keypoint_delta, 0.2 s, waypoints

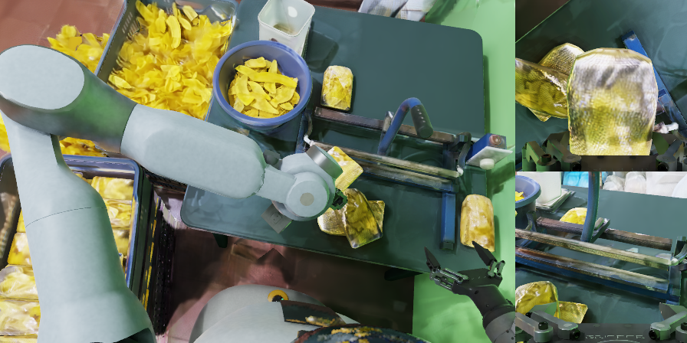R 405 812 119, -12 58 80, 99 3 12, 103. L 143 789 250, 28 91 31, -70 -4 72, 84. Camera 1027, 0 94 33, 100 0 0

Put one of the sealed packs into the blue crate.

L434434513493496490479499541
